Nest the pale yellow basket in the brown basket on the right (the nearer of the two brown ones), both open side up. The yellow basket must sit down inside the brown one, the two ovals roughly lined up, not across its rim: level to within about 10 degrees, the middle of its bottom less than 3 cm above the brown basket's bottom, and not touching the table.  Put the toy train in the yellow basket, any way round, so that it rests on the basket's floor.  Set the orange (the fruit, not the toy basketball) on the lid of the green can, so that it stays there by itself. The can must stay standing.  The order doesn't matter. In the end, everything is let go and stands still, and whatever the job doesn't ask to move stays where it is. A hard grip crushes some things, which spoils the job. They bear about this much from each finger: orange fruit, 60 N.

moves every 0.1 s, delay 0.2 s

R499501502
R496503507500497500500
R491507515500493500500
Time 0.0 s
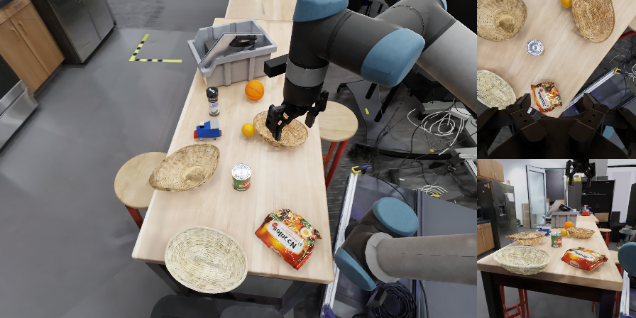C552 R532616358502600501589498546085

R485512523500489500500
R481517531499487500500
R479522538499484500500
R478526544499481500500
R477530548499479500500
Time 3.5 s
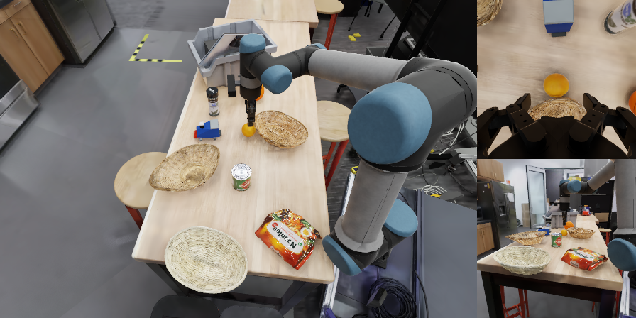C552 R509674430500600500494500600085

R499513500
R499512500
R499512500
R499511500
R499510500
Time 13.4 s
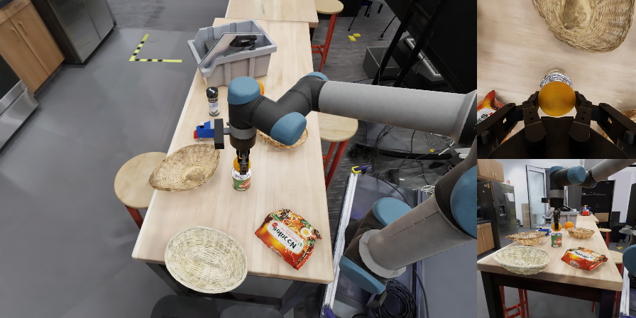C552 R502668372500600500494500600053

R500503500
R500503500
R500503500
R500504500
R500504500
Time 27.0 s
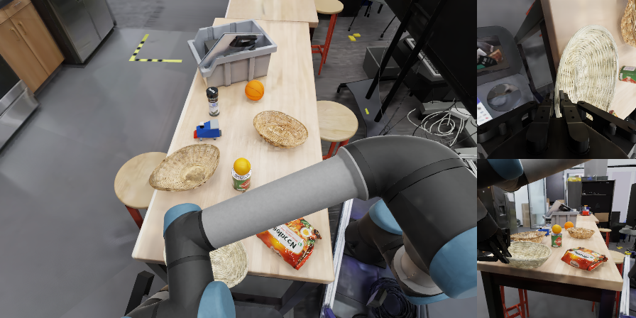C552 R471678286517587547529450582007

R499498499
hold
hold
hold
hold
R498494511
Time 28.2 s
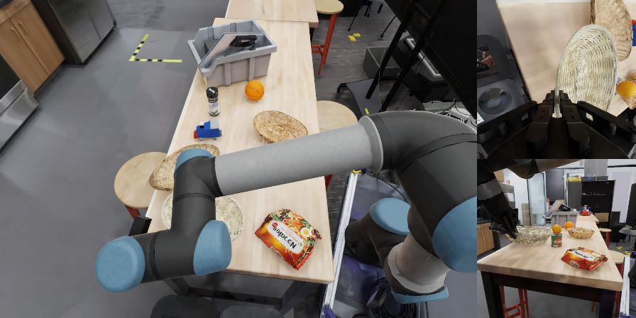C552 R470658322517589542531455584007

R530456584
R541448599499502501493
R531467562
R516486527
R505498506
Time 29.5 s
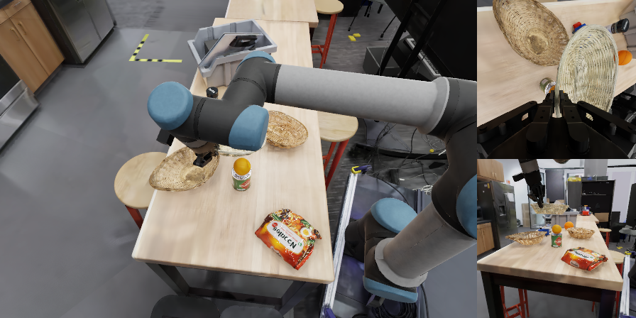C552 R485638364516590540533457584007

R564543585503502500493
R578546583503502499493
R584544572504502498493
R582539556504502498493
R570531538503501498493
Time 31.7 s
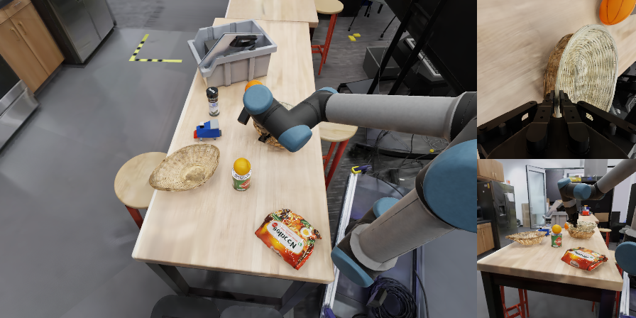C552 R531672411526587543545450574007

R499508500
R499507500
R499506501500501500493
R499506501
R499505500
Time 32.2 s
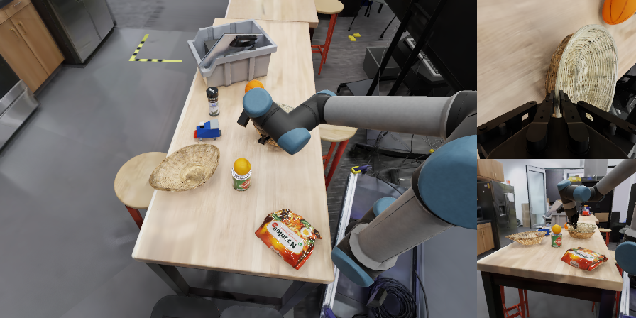C552 R530674411526587543545450574007

R500505500
R500505500
R500505500
R500505500
R500505500
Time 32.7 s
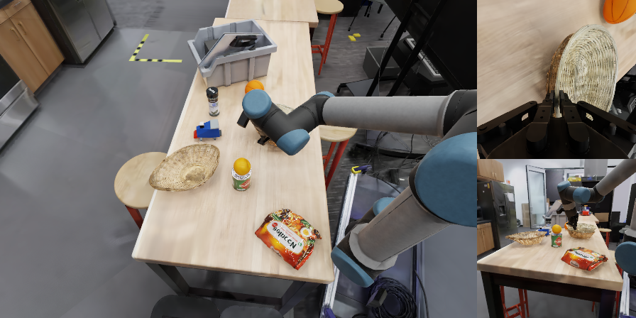C552 R530675411526587543546450573007

R500505499
R500505499
R500505500
R499505500
R499505500
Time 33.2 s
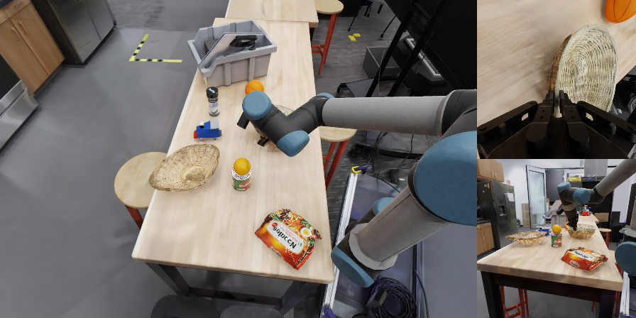C552 R530676411526587543546450573007

R500505500
R500504500
R500503500
R500502500
R500502500
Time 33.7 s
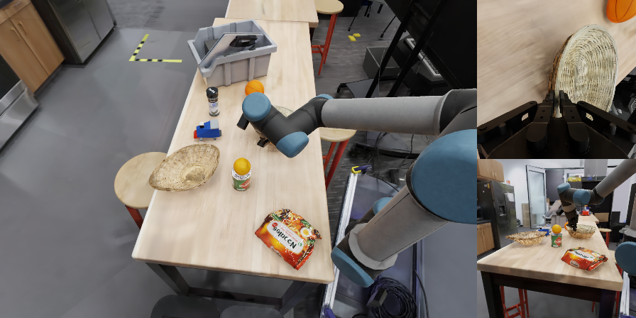C552 R530677411526587543546450573007

R500502500
hold
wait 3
R500501500500500500528
R500501500500500500528
R500500500500500500528
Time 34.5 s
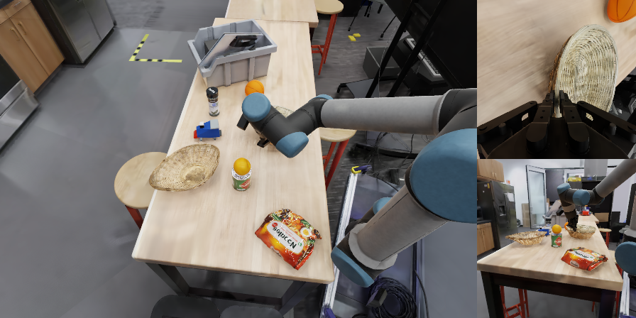C552 R530678411526587542546450573007

R500500500500500500518
R500500500500500500507
hold
hold
hold
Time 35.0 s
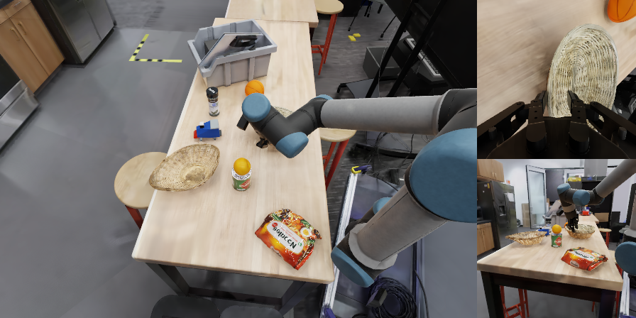C552 R530678411526587543546450573035

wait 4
R498495497
R497489495
R495485493
R496488495
R496487495
R496486495
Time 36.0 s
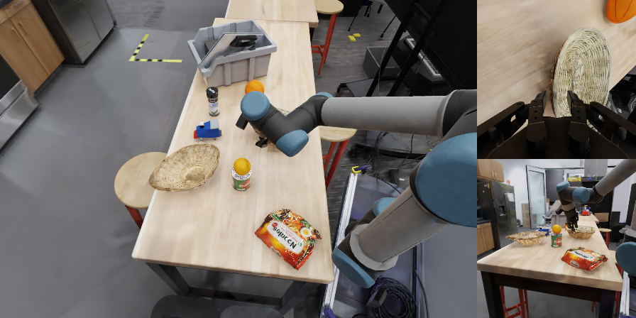C552 R529675409527587542546450574035

R495484495
R497490497
R498494499
R499497500
R499497500
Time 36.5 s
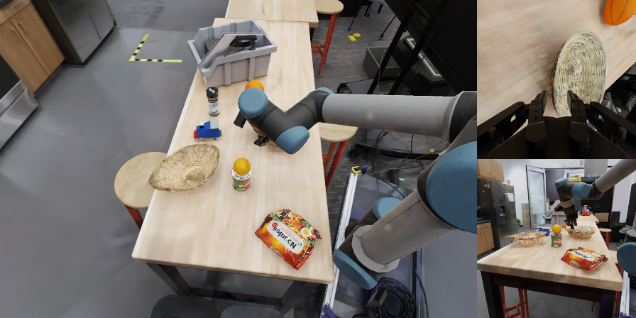C552 R528671407527587542546450574035

R499497500
R499497500
R500498500
hold
hold
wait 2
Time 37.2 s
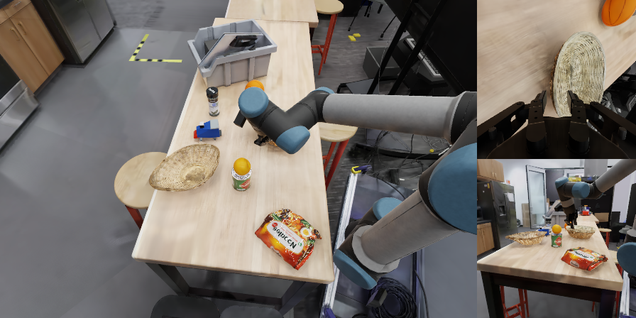C552 R528670407526587542546450574035

R496500502499499500500
R484498507495496500500
R467497514490491500500
R451496521486486500500
R439497525483481501500
R430497527481479502500
R426498527480477503500
R426499526480477504500
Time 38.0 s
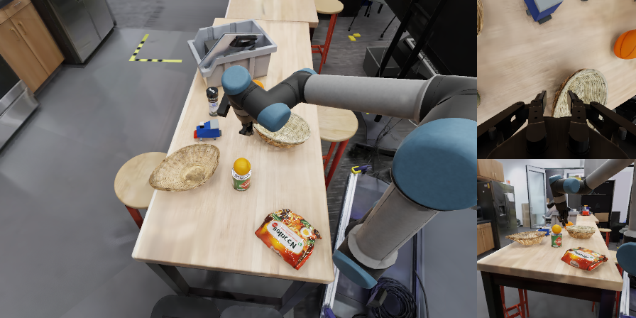C552 R506668416517594528528468591035

R430500524482477505500
R437502521484479506500
R447503517486482506500
R460503513489486505500
R475503508493492503500
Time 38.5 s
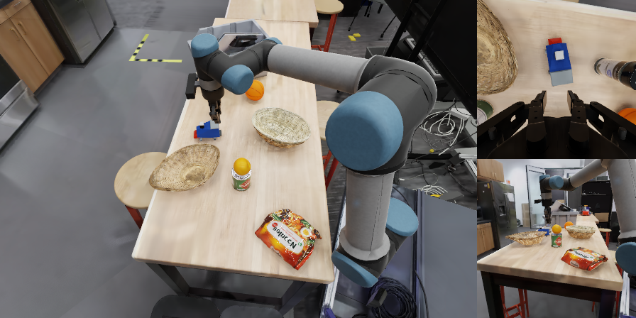C552 R476667426503600506496494600035

R489504504497497501500
R498504501
R500504500
R500503500
R500503501
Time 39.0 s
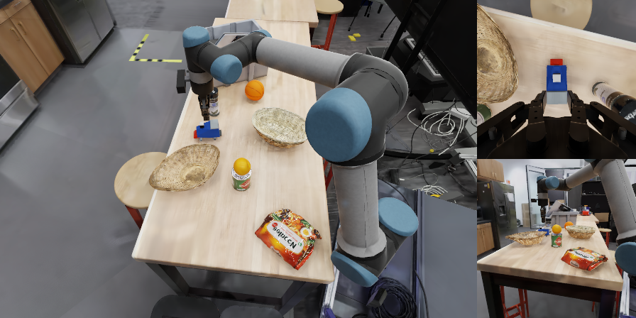C552 R469667428500600500489500599035

R500503501
R500502500
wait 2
R500507500500499500540
R500513500500499500540
R500517500500500500540
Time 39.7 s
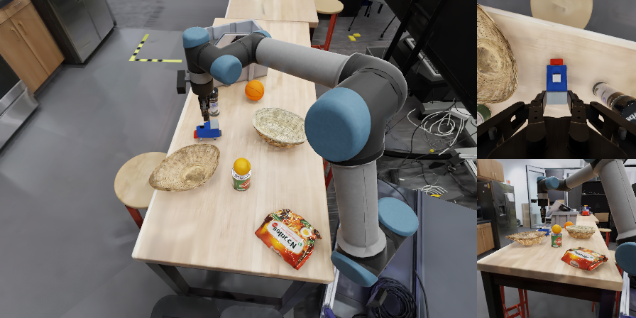C552 R469668428500600500489500599035

R500518500500500500533
R500518500500500500522
R500513499500500500511
R501512499
R501513499
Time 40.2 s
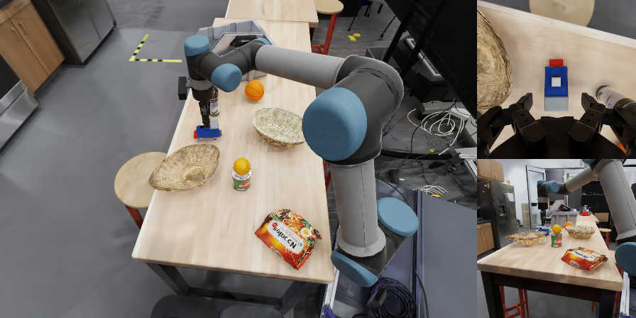C552 R469674428500600500489500599080

R501515499
R500514499
R500513499
R500512499
R500511499
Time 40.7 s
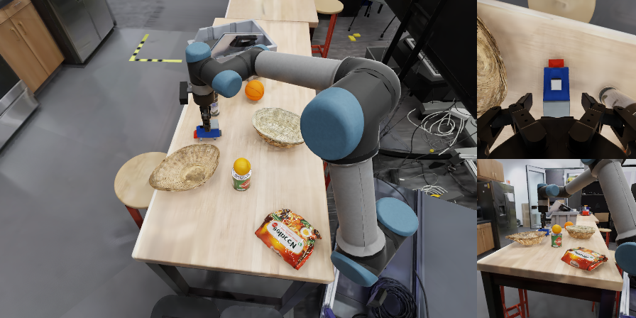C552 R469679428500600500489500599080

R501510499
R501509499
R501509499
R500508499
R500507499
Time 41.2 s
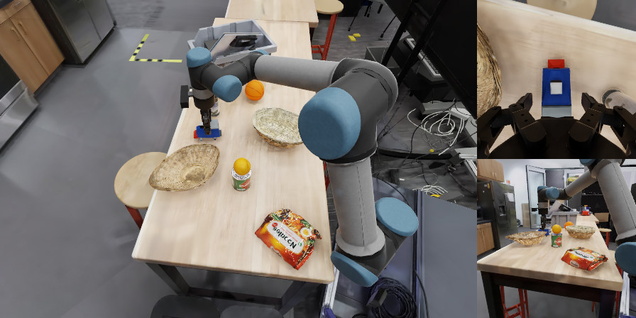C552 R469683428500600500489500599080

R500506499
R500506499
R501506499
R501506499
R501506499
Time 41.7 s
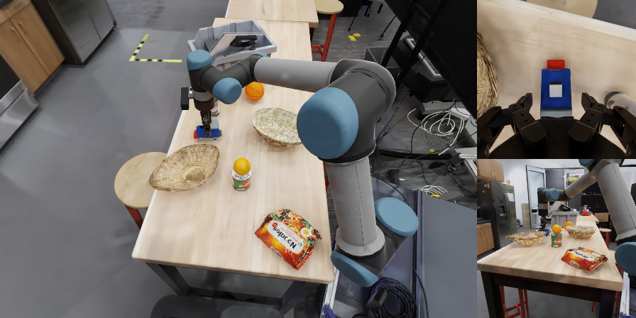C552 R469685428500600500489500599080

R500505499
R500505499
R500505499
R501505499
R501504499
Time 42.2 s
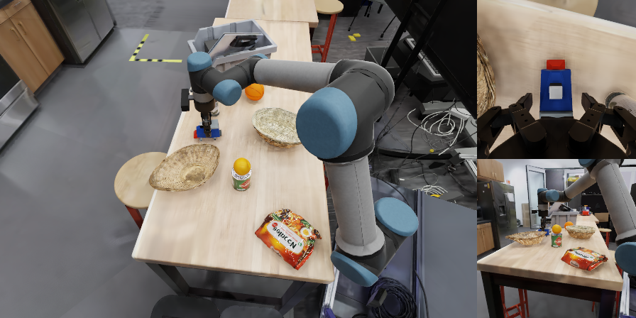C552 R469686428500600500489500599080

R501505499
R500505499
R500505499
R500504499
R501504499
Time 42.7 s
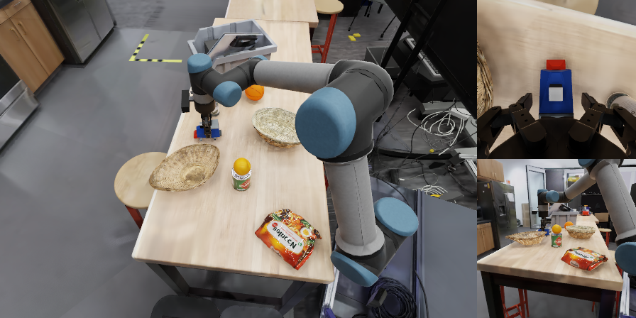C552 R469688428500600500489500599080

R501503499
R501503499
R500502499
R500502499
hold
hold
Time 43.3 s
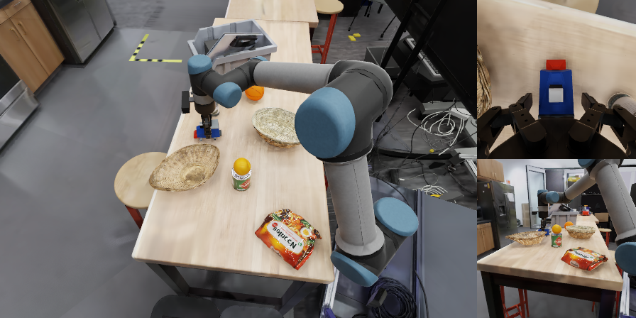C552 R469689428500600500489500599080

hold
R500500499500500500460
R500500499500500500460
R500500500500500500460
R500499500500500500460
R500499500500500500460
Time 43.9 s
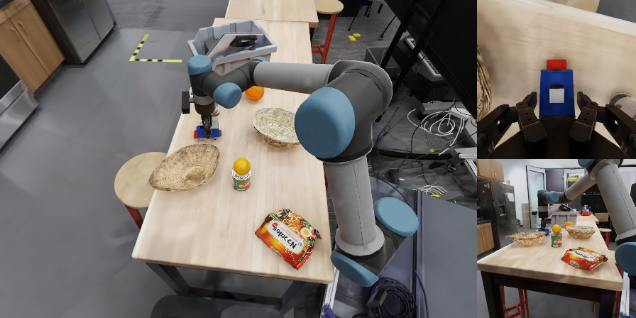C552 R469689428500600500489500599052

R500499500500500500460
R500499500500500500460
R500499500500500500460
hold
hold
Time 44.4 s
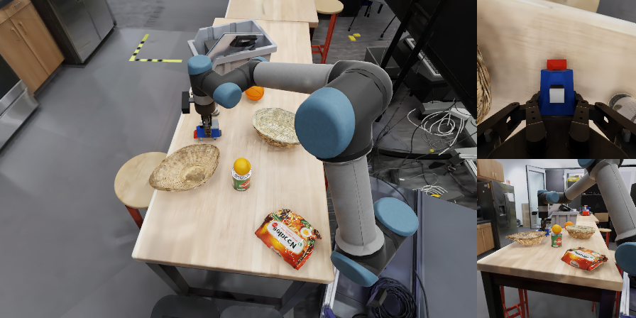C552 R469689428500600500489500599045

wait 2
R500493500
R500488500
R500483500
R499481501
R499483501
R499483501
R500483500
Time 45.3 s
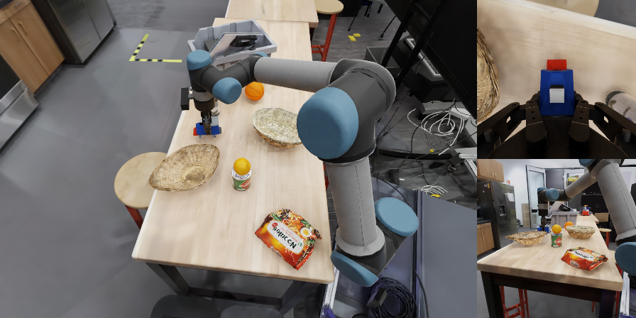C552 R469684428501600500489500599045

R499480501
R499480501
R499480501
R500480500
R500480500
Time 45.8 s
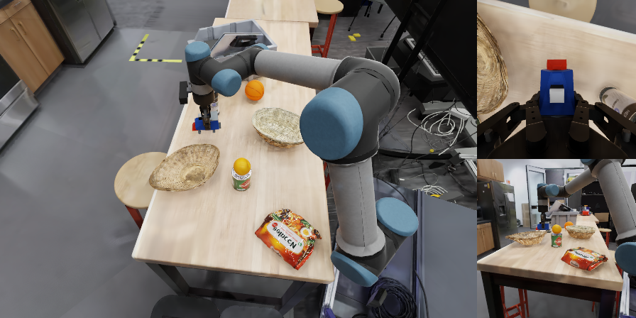C552 R469677428501600500489501599045

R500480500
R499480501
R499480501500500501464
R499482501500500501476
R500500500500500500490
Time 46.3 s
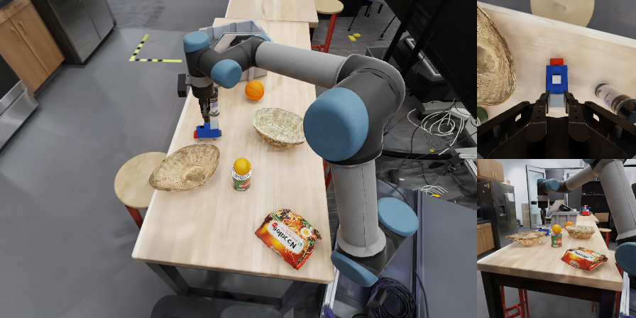C552 R469670428501600500489501599016

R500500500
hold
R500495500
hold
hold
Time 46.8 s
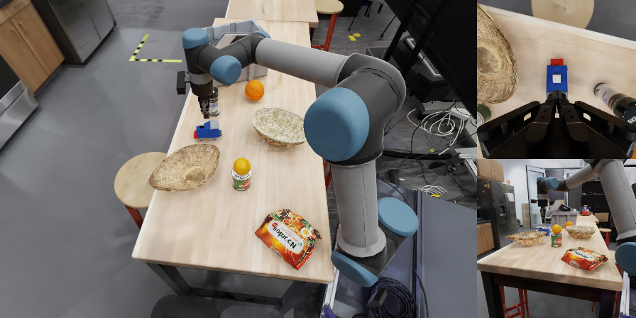C552 R469668428501600499489501599001

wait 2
R500500500500500500540
R500500500500500500540
R500500500500500500540
R500500500500500500540
R500500500500500500540
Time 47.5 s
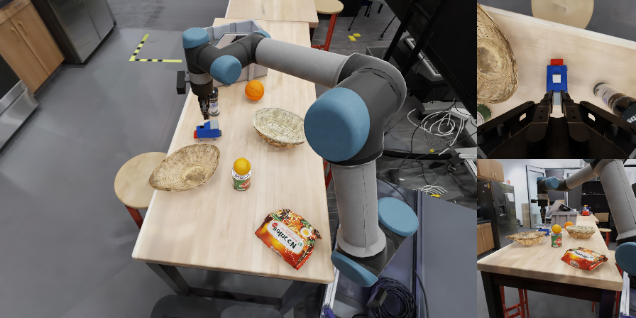C552 R469668428501600499489501599024

R500500500500500500540
R500500500500500500534
R500500500500500500522
R500500500500500500511
hold
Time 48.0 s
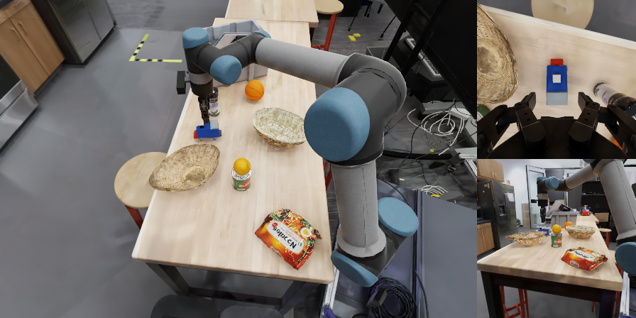C552 R469668428501600499489501599080

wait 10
R500506500
R500512500
R500517500
R500519500
R500520500500500501500
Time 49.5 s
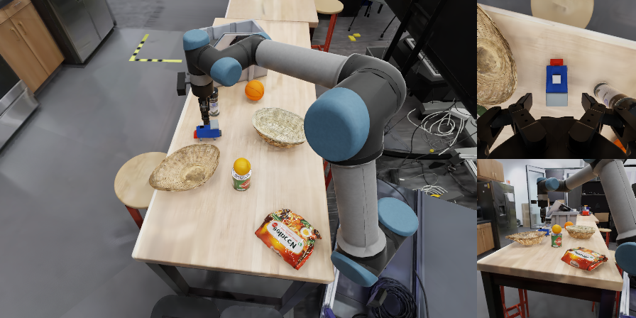C552 R469670428500600500489500599080

R500515500
R500515500
R500514500
R501517500
R501516500
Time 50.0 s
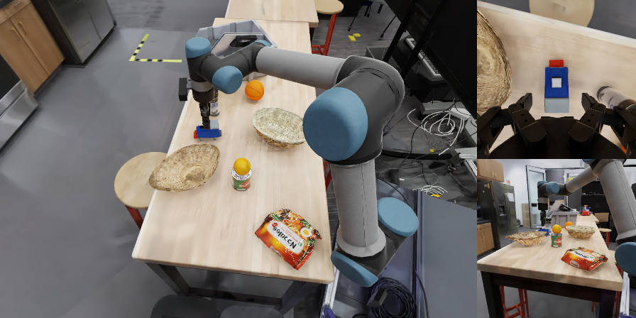C552 R469676428499600500489500599080

R501515500
R500515500
R500514500
R500514500
R501513500
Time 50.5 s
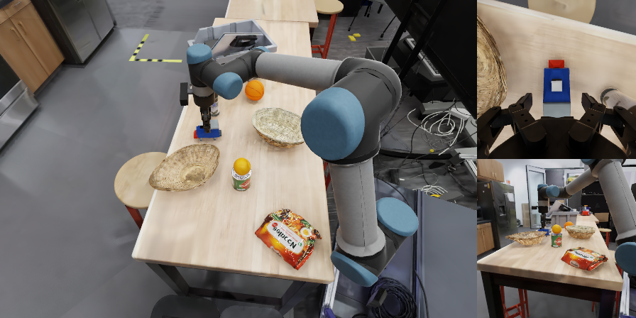C552 R469680428499600500489499599080

R501512500
R501511500
R500510500
R501510500
R501510500
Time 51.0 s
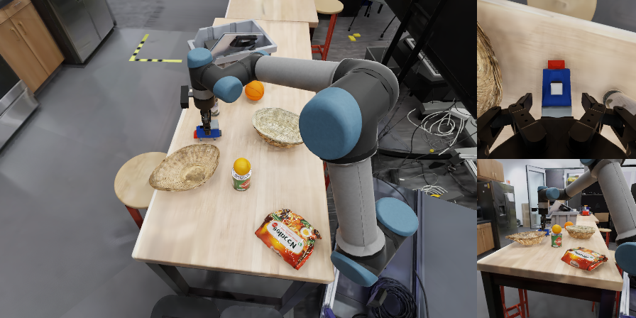C552 R469683428499600500489499599080

R501510500
R500509500
R501508500
R501508500
R501509499
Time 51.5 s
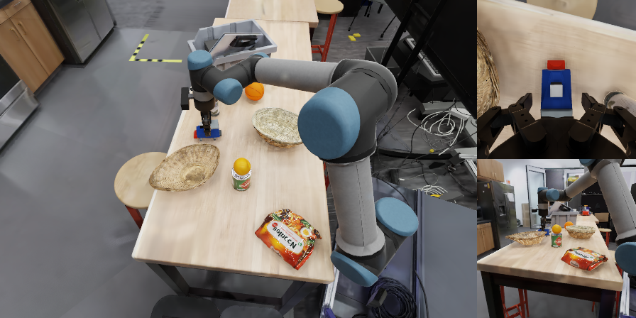C552 R469685428499600500489499599080

R500508500
R501508500
R500508500
R501508500
R500508500
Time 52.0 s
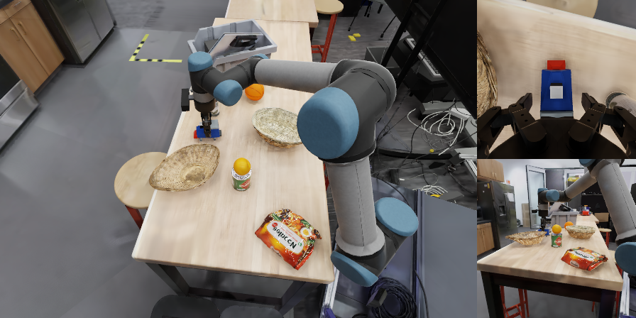C552 R469686428499600500489499599080

R501508500
R500508500
R501507500
R501506500
R501505500
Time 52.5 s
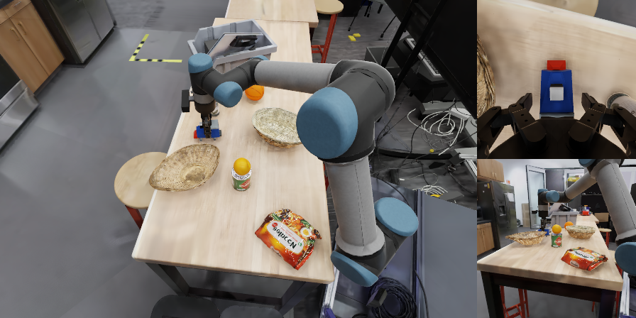C552 R469687428499600500489499599080

R500505500
R500505500
R500503500
hold
hold
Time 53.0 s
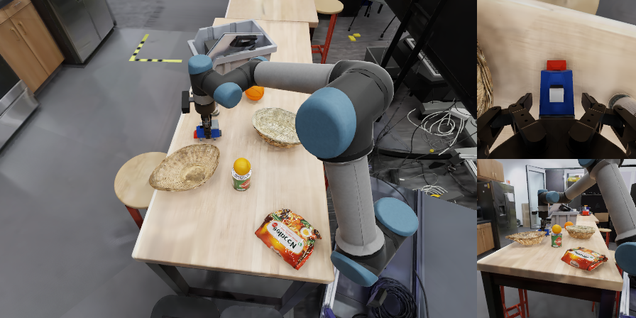C552 R469688428499600500489500599080

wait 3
R500500500500500500460
R500500500500500500460
R500500500500500500460
R500500500500500500460
R500500500500500500460
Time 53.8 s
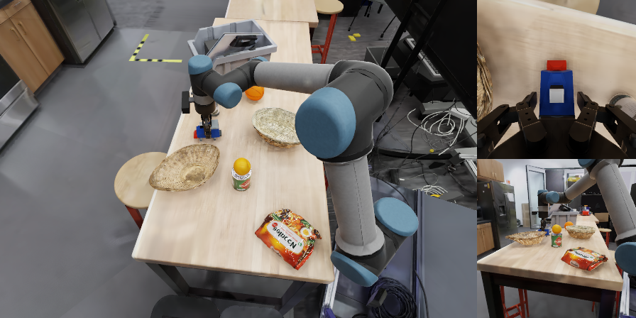C552 R469689428499600500489500599052

R500500500500500500460
R500500500500500500460
R500500500500500500460
hold
hold
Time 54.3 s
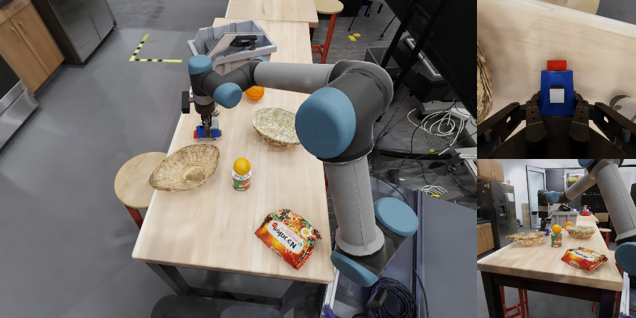C552 R469688428499600500489500599045

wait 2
R500494500
R500488500
R500483500
R500481501
R500482501
R500481501
R500480500
R499477501
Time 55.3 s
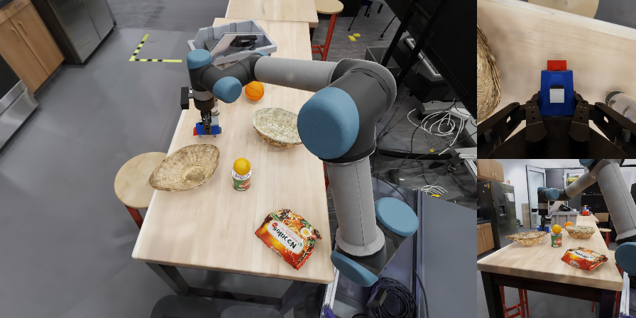C552 R469683428500600499489501599045

R499477501
R499477501
R500477500
R500477501
R499477501
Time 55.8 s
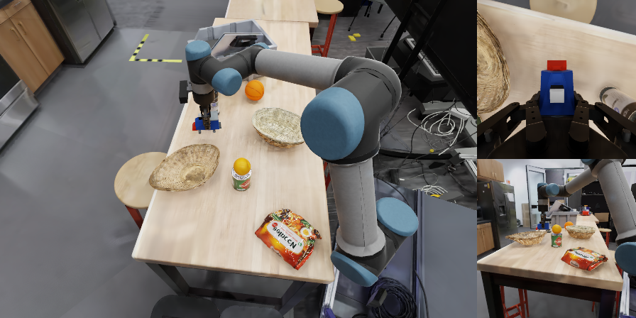C552 R469676428500600499489501599045

R499478501
R499477500
R500479500
R500485500
R500491500
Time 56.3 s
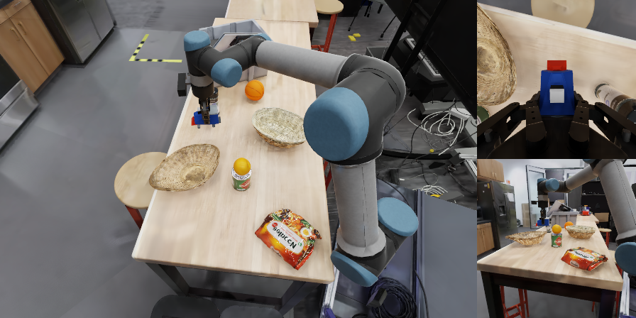C552 R469669428500600499489501599045

R499493500
R499494500
R499494500
R500496500
R500498500
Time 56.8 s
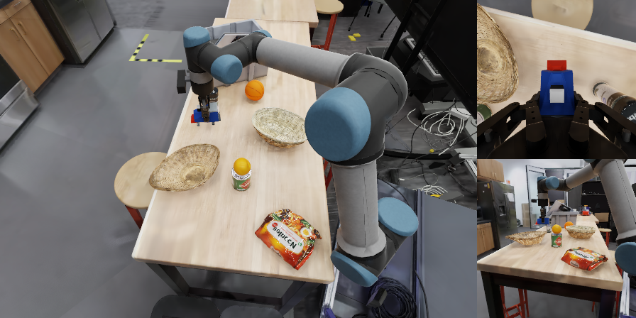C552 R469667428500600500489500599045

hold
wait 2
R509498502500502500490
R532495508500507500490
R565491515500516499490
R594489517500523499490
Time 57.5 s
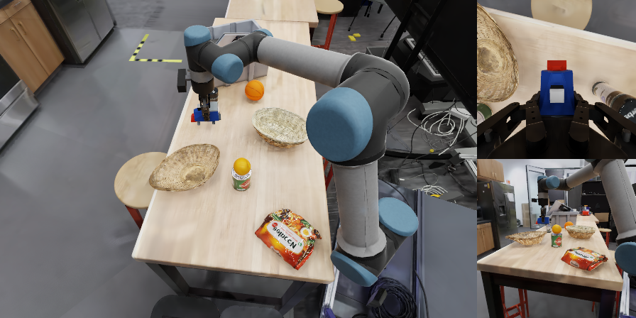C552 R473666429499600500492500600045

R614491511500529500490
R620496500500530500490
R615502489500531500490
R599506482500528500490
R577509481500523500490
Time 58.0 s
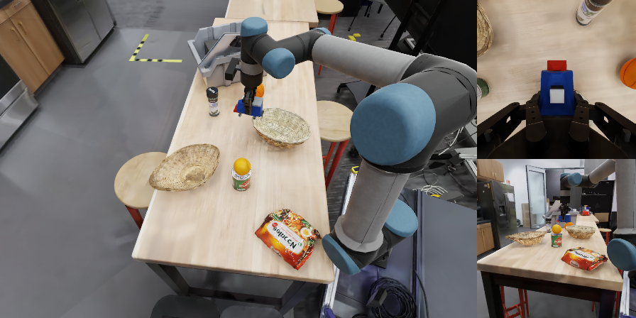C552 R520662432500600500533500594045

R548508485500514500490
R522505493500506500490
R506502498
hold
hold
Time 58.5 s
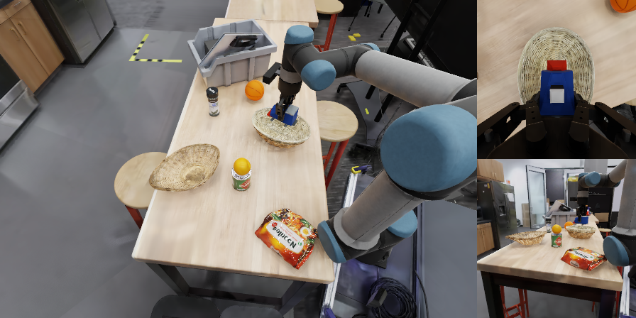C552 R541664426499600500552500585045

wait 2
R500507499
R500513499499501499490
R500517499
R500516499
R500515498500501500490
R500514498
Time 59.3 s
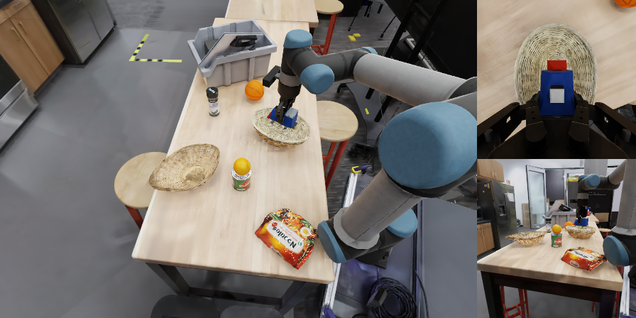C552 R541669426500600500553500585045

R500513499
R499511500
R499510500
R499510499
R500509499
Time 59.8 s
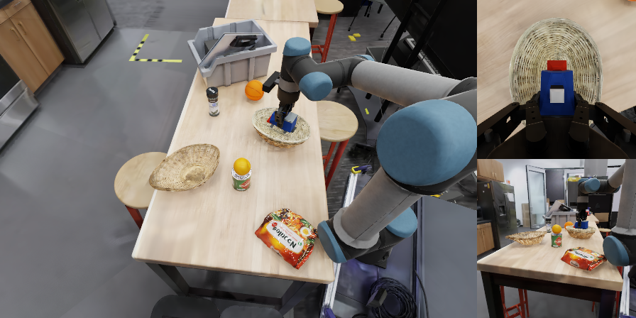C552 R541674426500600500554500584045

R500509499
R500508500
R499508499
R499506500
R500506499
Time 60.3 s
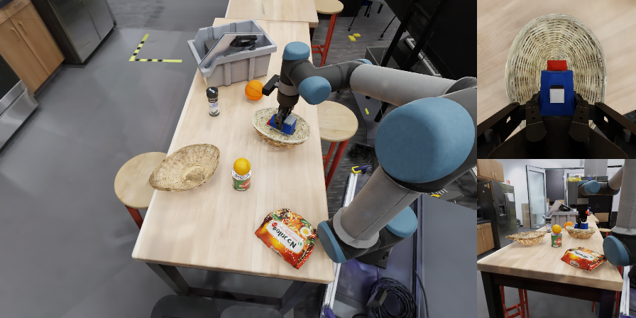C552 R541677426500600500554500584045

R500506500
R500506499
R499505500
R500504499
R500504500
